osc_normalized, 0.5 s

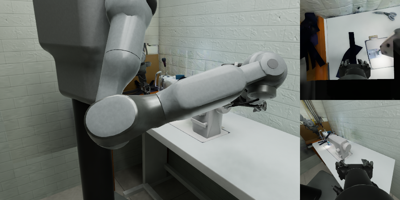R 292 -446 207, 74 33 -59, 40 -92 -1, 89. L 608 224 39, 23 -12 -97, -46 -89 0, 50. Camera -482 -644 483, 75 58 -31, 61 -79 0

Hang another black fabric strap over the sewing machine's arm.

[0.000, 0.000, 0.000, 0.000, 0.000, 0.000, -1.00, 0.004, -0.012, -0.067, 0.013, -0.001, 0.013, -0.24]
